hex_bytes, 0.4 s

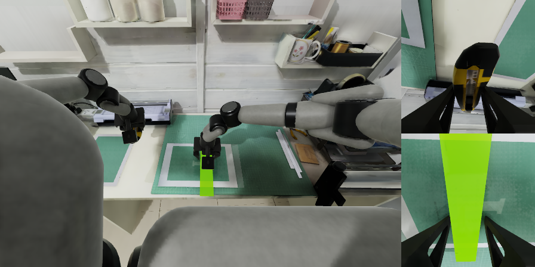R 23 530 375, -4 100 0, -100 -4 1, 56. L -261 437 450, -6 96 26, -97 0 -25, 41. Base. Camera 547, 0 72 70, 100 0 0

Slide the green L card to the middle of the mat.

7D67007E68258177E15E4800800800800800800FFF800800809
